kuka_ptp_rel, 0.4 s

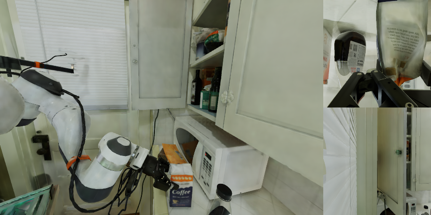R joints -86 -85 124 -151 1 202 108, 495 -15 98, 67 -55 -50, 63 77 -1, 55. Camera 218 -274 484, 58 79 -19, 81 -59 3

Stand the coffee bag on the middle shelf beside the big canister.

PTP_REL {A1 3.29, A2 7.33, A3 -6.82, A4 -5.70, A5 -3.90, A6 -0.90, A7 -4.08}
GRIP(15.1)
